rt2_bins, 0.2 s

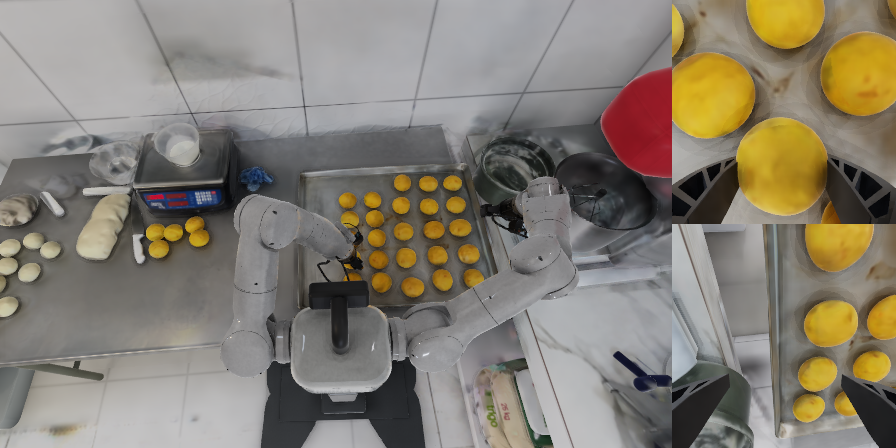R 451 -544 134, 34 14 -93, -1 99 15, 89. L 343 -45 26, 19 -20 -96, -75 -66 -1, 64. Camera -164 -6 1200, 49 1 -87, -3 -100 -2

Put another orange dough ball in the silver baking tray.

0 128 128 128 128 128 128 1 127 128 126 127 129 128 21
